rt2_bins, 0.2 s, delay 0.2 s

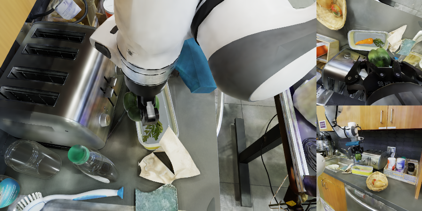R 541 149 187, 14 -8 -99, -28 95 -12, 67. Camera 485 368 609, 4 -46 -89, -100 -8 0

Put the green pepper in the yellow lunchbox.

0 131 109 119 122 130 128 176
